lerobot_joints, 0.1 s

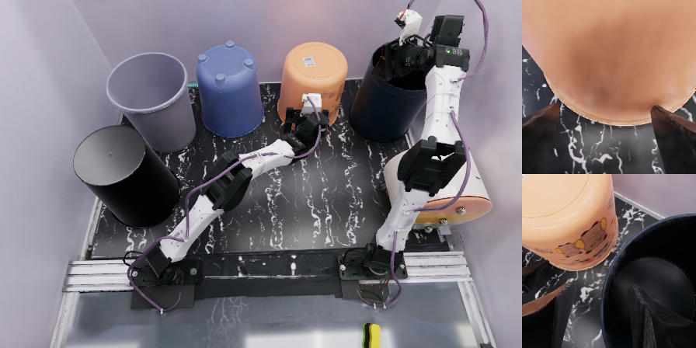R joints -15 120 132 -53 -39 -26, 527 -349 302, 73 45 -51, 51 -86 -1, 50. L joints -51 150 124 -1 -43 -16, 499 -139 84, 94 -8 -32, -9 -100 -2, 87. Camera -160 20 937, 47 0 -88, -2 -100 -1
{"right_j1.pos": -14.7, "right_j2.pos": 119.7, "right_j3.pos": 131.7, "right_j4.pos": -53.1, "right_j5.pos": -39.4, "right_j6.pos": -26.0, "right_grip.pos": 57, "left_j1.pos": -50.8, "left_j2.pos": 150.1, "left_j3.pos": 124.3, "left_j4.pos": -1.1, "left_j5.pos": -42.6, "left_j6.pos": -16.4, "left_grip.pos": 99}

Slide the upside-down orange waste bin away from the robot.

{"right_j1.pos": -14.9, "right_j2.pos": 120.3, "right_j3.pos": 132.3, "right_j4.pos": -53.4, "right_j5.pos": -39.7, "right_j6.pos": -26.2, "right_grip.pos": 56, "left_j1.pos": -51.1, "left_j2.pos": 150.2, "left_j3.pos": 125.1, "left_j4.pos": -0.8, "left_j5.pos": -45.7, "left_j6.pos": -16.6, "left_grip.pos": 98}
